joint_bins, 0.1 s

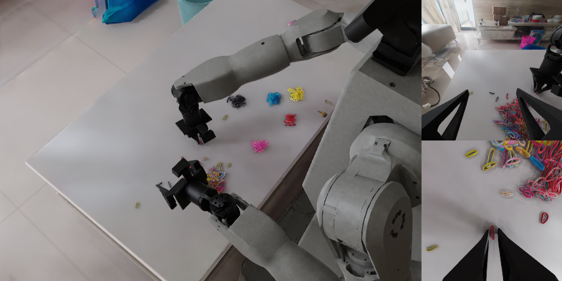R joints -58 -18 90 69 16 21 79, 526 30 13, -29 1 -96, 30 95 -7, 16. L joints -31 4 2 -126 5 26 0, 446 237 158, 93 -2 -36, -2 -100 2, 89. Camera 21 564 1209, 34 -40 -85, -76 -65 0

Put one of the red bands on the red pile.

128 128 128 128 128 128 128 24 128 128 128 128 128 128 128 253
